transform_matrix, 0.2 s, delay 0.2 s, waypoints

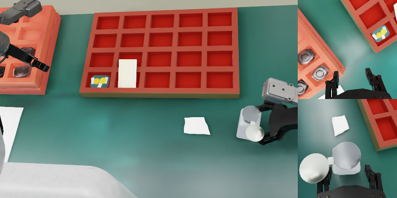R 333 -311 62, 13 70 -70, 98 -18 0, 70. L 458 267 142, 22 -13 -97, -49 -87 0, 59. Camera 19 -203 874, 41 19 -89, 9 -98 -16
right matrix: 0.122 0.984 0.128 0.333 0.693 -0.177 0.699 -0.311 0.711 0.003 -0.703 0.062; gripper: 0.070
left matrix: 0.843 -0.489 0.222 0.458 -0.472 -0.872 -0.128 0.267 0.256 0.003 -0.967 0.142; gripper: 0.059

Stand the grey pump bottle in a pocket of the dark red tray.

right matrix: 0.122 0.984 0.128 0.333 0.693 -0.176 0.699 -0.303 0.711 0.004 -0.703 0.059; gripper: 0.036
left matrix: 0.844 -0.487 0.226 0.459 -0.469 -0.873 -0.131 0.266 0.261 0.004 -0.965 0.143; gripper: 0.060
